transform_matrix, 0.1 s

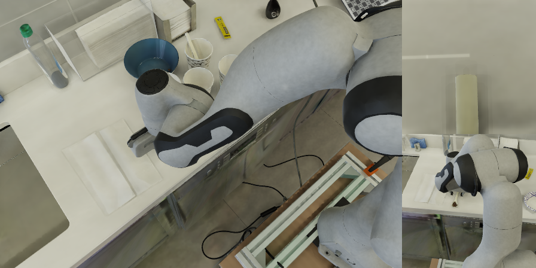R 512 239 19, 0 0 -100, -4 -100 0, 49. Camera 173 396 780, 34 -29 -89, -64 -77 1
matrix: 0.999 -0.041 -0.002 0.512 -0.041 -0.999 0.002 0.239 -0.002 -0.002 -1.000 0.019; gripper: 0.049

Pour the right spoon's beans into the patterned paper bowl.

matrix: 1.000 -0.019 -0.001 0.517 -0.019 -1.000 0.000 0.239 -0.001 0.000 -1.000 0.016; gripper: 0.050
